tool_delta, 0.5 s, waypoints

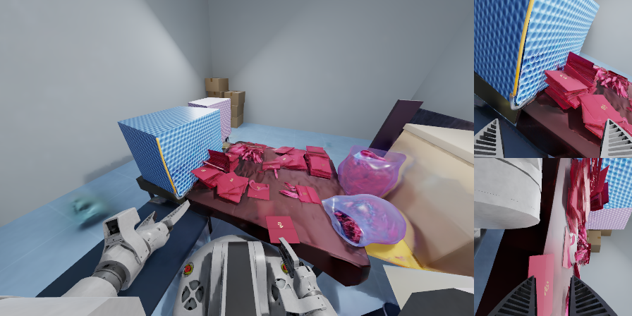R 205 613 280, -17 26 95, -5 -97 25, 40. L -234 427 314, 0 39 92, 94 -32 14, 119. Base. Camera 661, 1 53 85, 100 -2 0

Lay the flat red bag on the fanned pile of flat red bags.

R501469512500500500502 L500500500 B500500500
